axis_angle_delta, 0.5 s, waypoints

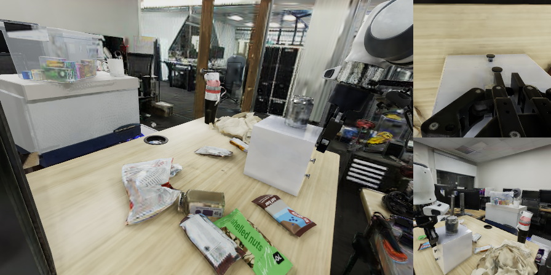R 292 -207 132, 13 11 -98, 11 99 13, 16. Camera 367 389 334, 38 -84 -39, -88 -45 10

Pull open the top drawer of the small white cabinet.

position: -0.5 0.2 0.2; rotation: 0.52 0.81 -0.27 0.8; gripper: 0.0
